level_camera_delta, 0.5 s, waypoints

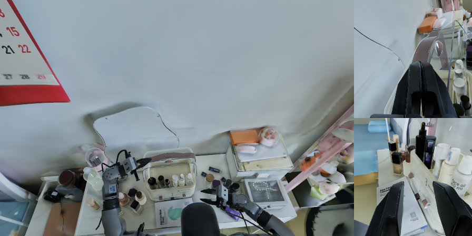R 106 883 282, -97 15 18, 18 -1 98, 31. L -131 732 385, 88 12 47, 41 34 -85, 0. Camera 1107, -1 76 65, 100 1 0

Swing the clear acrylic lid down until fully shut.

R500500500500500500499 L504528465500500500500
